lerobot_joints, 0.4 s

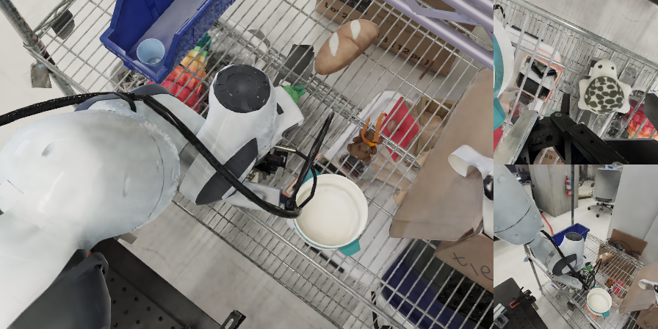R joints 6 38 -3 -120 1 156 -24, 569 35 40, -1 -1 -100, -47 88 0, 74. Camera 352 -157 1075, 21 18 -96, 65 -76 0
{"j1.pos": 6.3, "j2.pos": 37.6, "j3.pos": -2.6, "j4.pos": -119.5, "j5.pos": 1.4, "j6.pos": 155.9, "j7.pos": -24.4, "grip.pos": 84}

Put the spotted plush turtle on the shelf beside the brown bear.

{"j1.pos": 6.0, "j2.pos": 43.2, "j3.pos": -1.9, "j4.pos": -116.5, "j5.pos": 2.5, "j6.pos": 159.1, "j7.pos": -23.6, "grip.pos": 84}
